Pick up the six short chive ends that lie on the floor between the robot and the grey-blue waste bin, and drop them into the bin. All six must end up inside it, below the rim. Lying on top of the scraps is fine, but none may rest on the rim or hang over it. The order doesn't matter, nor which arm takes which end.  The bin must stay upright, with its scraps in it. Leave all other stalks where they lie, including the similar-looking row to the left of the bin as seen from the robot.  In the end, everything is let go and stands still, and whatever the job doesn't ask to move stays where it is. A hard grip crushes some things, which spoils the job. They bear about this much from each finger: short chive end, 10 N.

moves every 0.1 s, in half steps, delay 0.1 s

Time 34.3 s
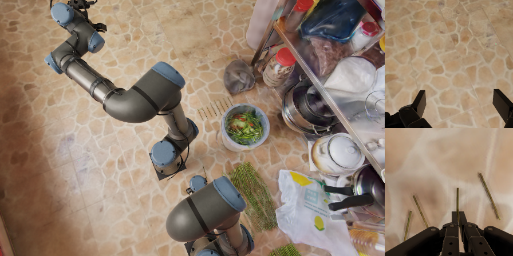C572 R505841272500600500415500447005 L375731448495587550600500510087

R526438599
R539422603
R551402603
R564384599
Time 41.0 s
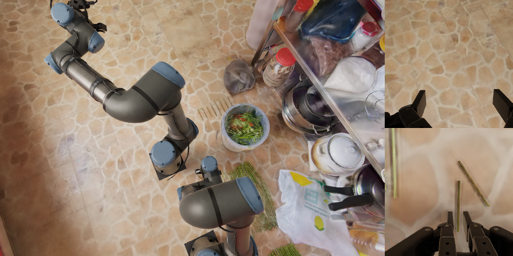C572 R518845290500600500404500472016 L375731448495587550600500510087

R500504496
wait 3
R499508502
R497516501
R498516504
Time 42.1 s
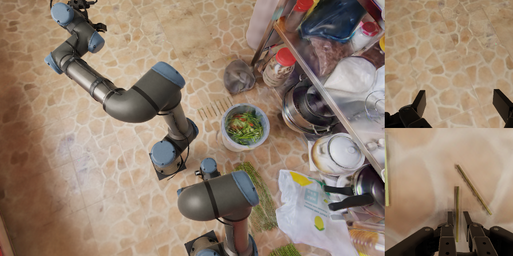C572 R518849290500600499404500472016 L375731448495587550600500510087

R499506502
R499506502
R499504502500500500489
R501502503500500500489
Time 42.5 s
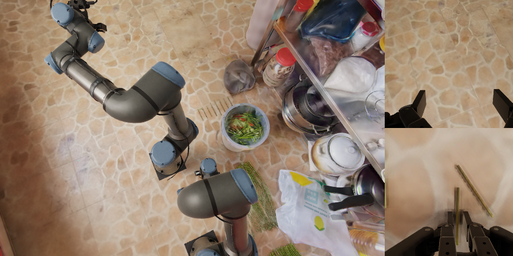C572 R518850290500600499404500472016 L375731448495587550600500510087

R501500503500500500489
hold
hold
hold
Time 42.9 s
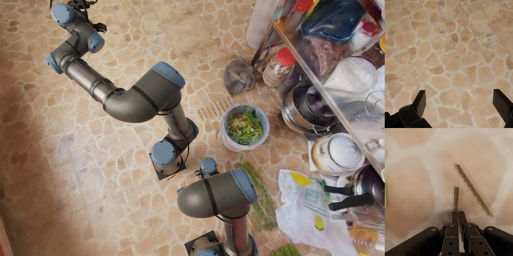C572 R518850290500600499404500472005 L375731448495587550600500510087

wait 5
R500488500
R500476500
R500466500
R500466500
R500478500
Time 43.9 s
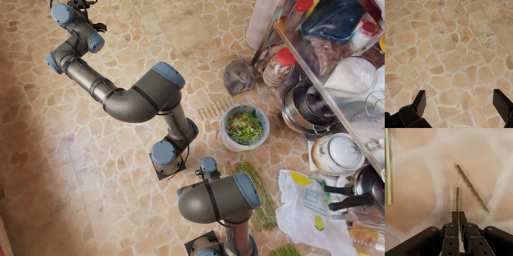C572 R518845290500600499404500472005 L375731448495587550600500510087

R500488500
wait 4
R500496504
R498484520
R498464542
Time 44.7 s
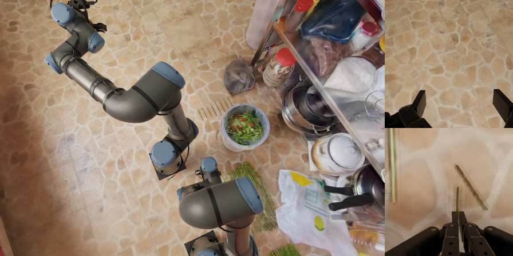C572 R518844290500600499404500472005 L375731448495587550600500510087

R497440564
R501418578
R504394584
R508372584
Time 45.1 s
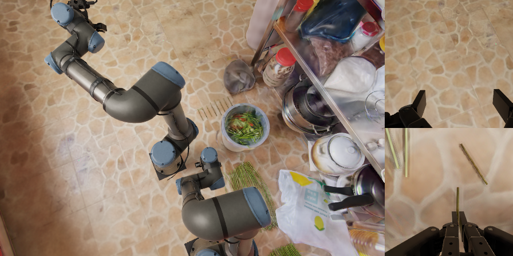C572 R518832301500600499404500472005 L375731448495587550600500510087

R512352577
R518340567
R523332554
R525334537
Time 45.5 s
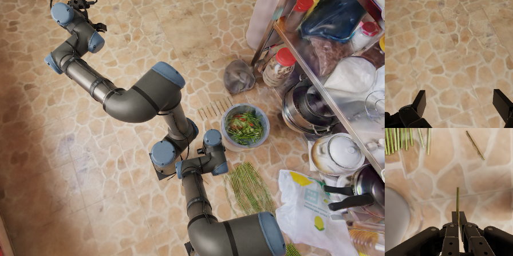C572 R521806315500600499404500472005 L375731448495587550600500510087

R527344522
R525366509
R519396503
R512434500
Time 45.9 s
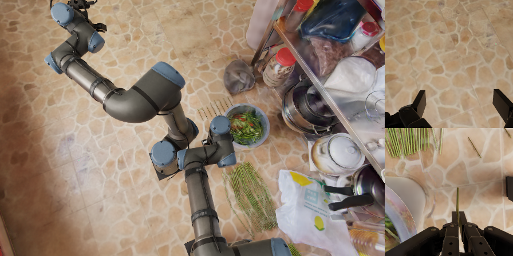C572 R525779318500600499404500472005 L375731448495587550600500510087

R504470500
R502492501
hold
hold
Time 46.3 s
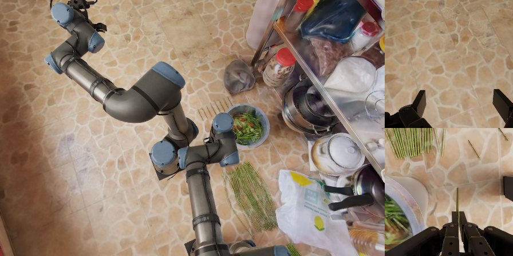C572 R526773318500600499404500472005 L375731448495587550600500510087

hold
R522500521
R582508570
R669522620
R736542639
R752552615
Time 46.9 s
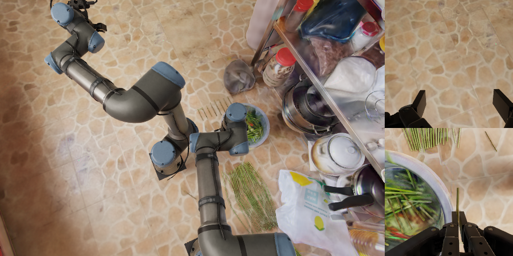C572 R545775332500600500404500472005 L375731448495587550600500510087

R692546571
R597526528
R525508505
hold
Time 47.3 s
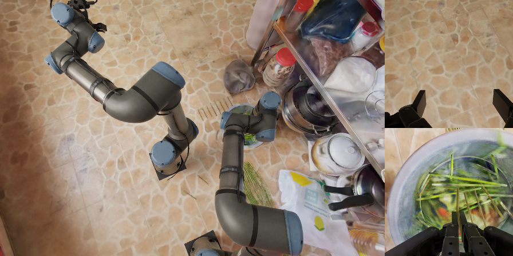C572 R575782345500600499404500472005 L375731448495587550600500510087

hold
hold
R498498499500500500514
R498494499500500500511
R500494500500500500511
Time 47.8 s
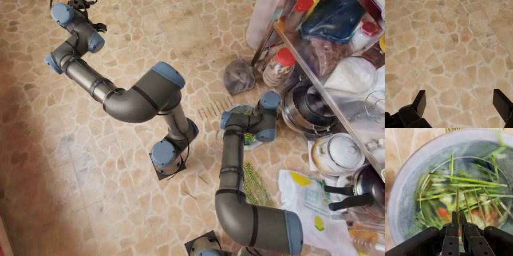C572 R575782345500600499404500472010 L375731448495587550600500510087

hold
hold
hold
hold
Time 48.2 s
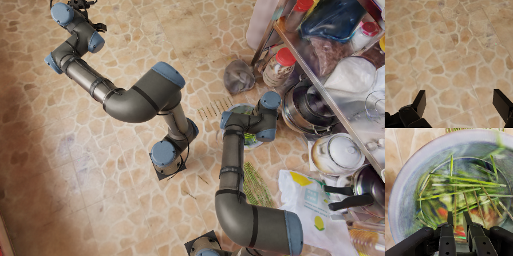C572 R575781345500600499404500472016 L375731448495587550600500510087

R477496492501498498500
R419484469501492498500
R347472434500482500500
R303468401502476501500
R303476381502474501500
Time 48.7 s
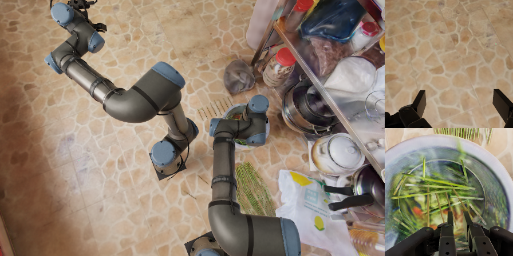C572 R558778337500600499406500465016 L375731448495587550600500510087

R337486381502478501500
R395494413500484500500
R452498458500492500500
R490500490
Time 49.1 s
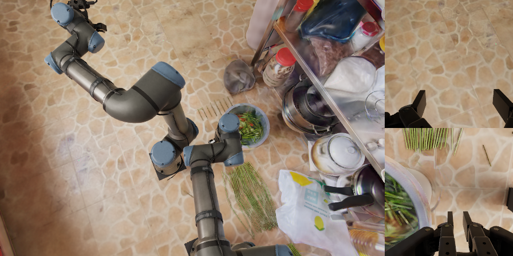C572 R532776319500600500411500454016 L375731448495587550600500510087

hold
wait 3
R497510501
R489536499500496500500
R477572496500492500500
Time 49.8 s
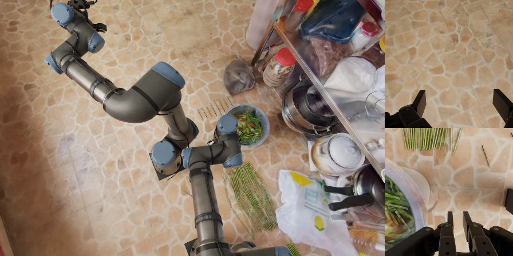C572 R531777318500600500412500453016 L375731448495587550600500510087

R466608491500486500500
R458634481498484499500
R455652466498480499500
R453662449500478500500
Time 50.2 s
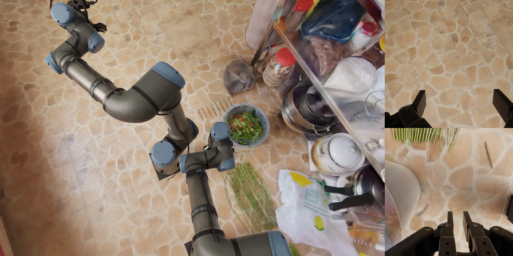C572 R524800315500600500417500445016 L375731448495587550600500510087

R458662431500476500500
R462654415500476500500
R468638405498476499500
R476618398500476500500
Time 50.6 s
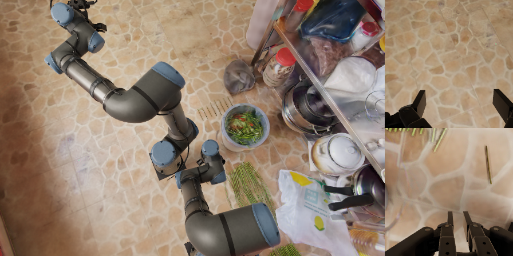C572 R517824304500600500425500434016 L375731448495587550600500510087

R485598398500478500500
R493576405500482500500
R497556418498484499500
R498536437498488499500
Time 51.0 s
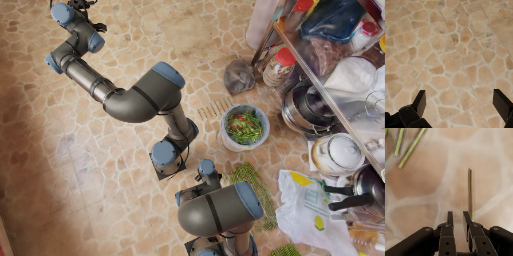C572 R515842286500600500434500425016 L375731448495587550600500510087

R499522461500492500500
R501510482
R500504496
hold
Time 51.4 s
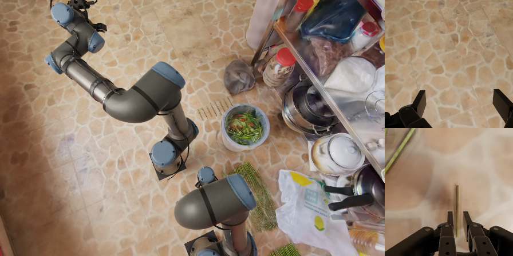C572 R515845279500600500437501422016 L375731448495587550600500510087

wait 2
R500508500
R500516500
R499516502
R499512502
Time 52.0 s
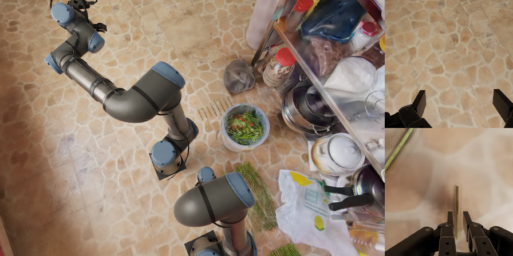C572 R515847279500600500437500422016 L375731448495587550600500510087

R499510502
R500512500
R500510500
R499506502
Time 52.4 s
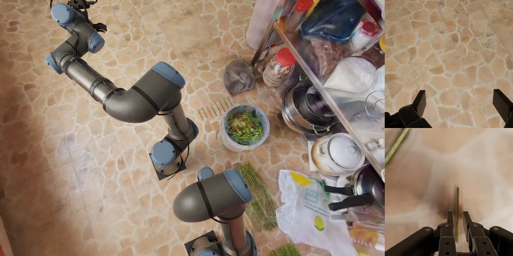C572 R515849279500600500437500422016 L375731448495587550600500510087

R499504502
R499502502500498500489
R500502500500498500489
R500500500500500500489
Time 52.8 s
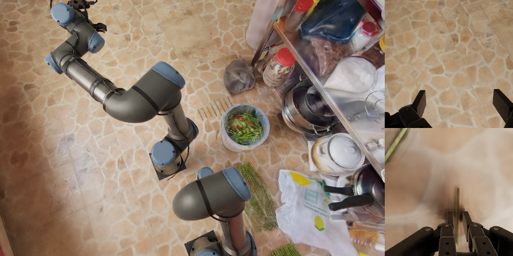C572 R515850279500600500438500422006 L375731448495587550600500510087

hold
hold
hold
hold
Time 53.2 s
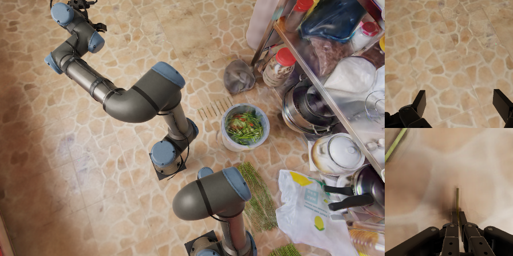C572 R515850279500600500438500422005 L375731448495587550600500510087

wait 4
R500488500
R500476500
R500466500
R500468500
R500480500
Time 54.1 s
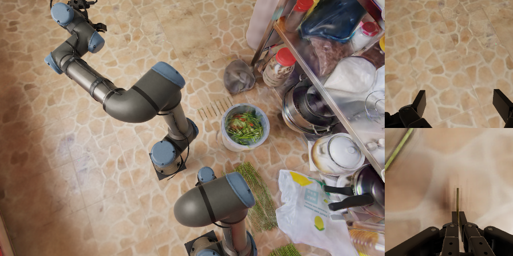C572 R515846279500600500438500422005 L375731448495587550600500510087

R500492500
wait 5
R500498504
R499490518
R500478537
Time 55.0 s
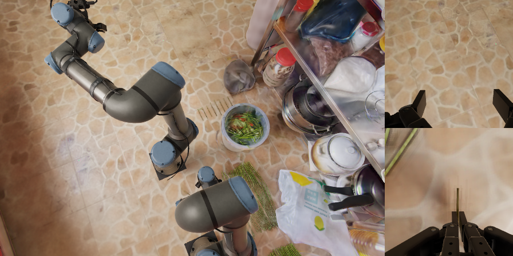C572 R515844280500600500438500422005 L375731448495587550600500510087

R502464556
R505448569
R510430581
R516410587
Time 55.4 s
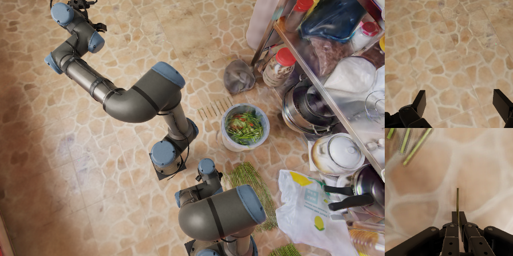C572 R515837290500600500438500422005 L375731448495587550600500510087

R524392589
R532376584
R538362576
R542350564
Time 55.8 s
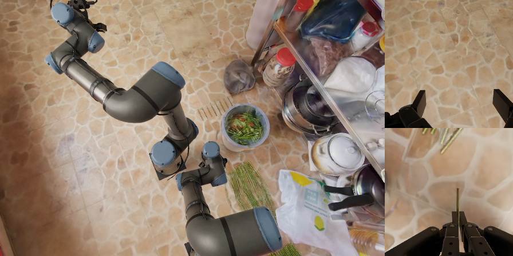C572 R520817305500600500438500422005 L375731448495587550600500510087

R547344548
R550344534
R548352520
R544366508
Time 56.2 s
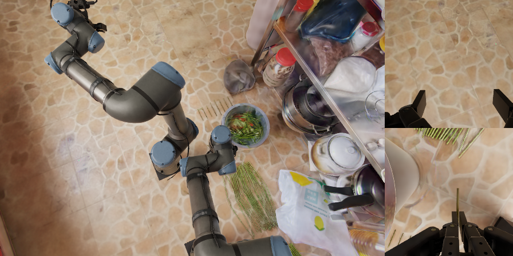C572 R528789313500600500438500422005 L375731448495587550600500510087

R537386500
R530412496
R518446496
R508476498
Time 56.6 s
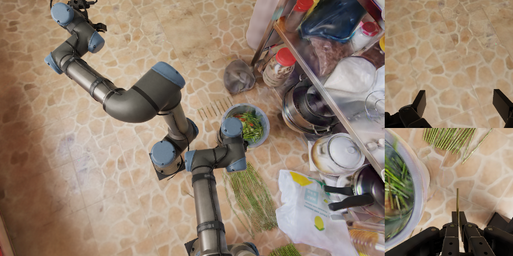C572 R534770313500600500438500422005 L375731448495587550600500510087

R503494499
hold
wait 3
R512504516
R545520555
